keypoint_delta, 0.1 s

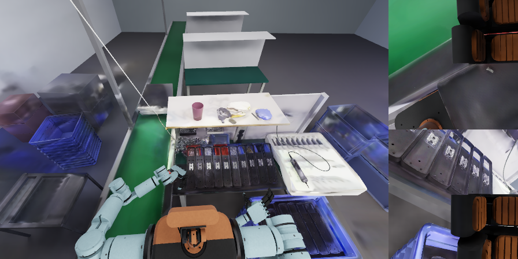R 396 1063 385, -4 62 78, -100 2 -7, 145, tips -79 -43 124, -126 -204 92, -101 -217 86, -14 -82 62, 5 -92 53. L -127 1154 521, -36 75 -56, -12 56 82, 139, tips -80 50 120, -116 206 91, -89 216 89, -12 83 62, 8 92 53. Camera 1219, 0 73 69, 100 0 0

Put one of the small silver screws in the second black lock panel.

R500500500500500500500500500m500500500 L500501500500503504500498496t500499500i500500500m500500500r500500500l500500500
